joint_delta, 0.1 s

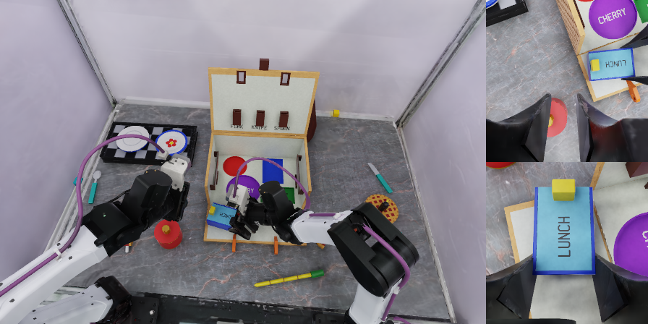R joints 40 106 45 25 -31 -21, 270 32 36, 18 84 -52, 98 -21 0, 62. L joints -35 55 45 -31 -14 -10, 250 172 182, 73 -22 -64, -30 -95 -1, 29. Camera -83 -12 884, 55 3 -83, 8 -100 2

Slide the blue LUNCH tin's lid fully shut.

R500500500500500499465 L500500500500500500499
